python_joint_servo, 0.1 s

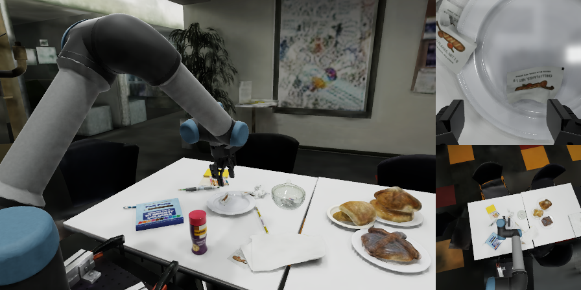R joints -183 -50 89 -137 -94 91, 715 81 88, 14 -9 -99, -99 7 -14, 62. Camera -107 -450 517, 79 55 -28, 56 -83 -3
arm.servo_j([-3.188, -0.877, 1.559, -2.395, -1.648, 1.594])
arm.gripper.move(0.062)

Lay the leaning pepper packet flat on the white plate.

arm.servo_j([-3.180, -0.804, 1.395, -2.219, -1.732, 1.301])
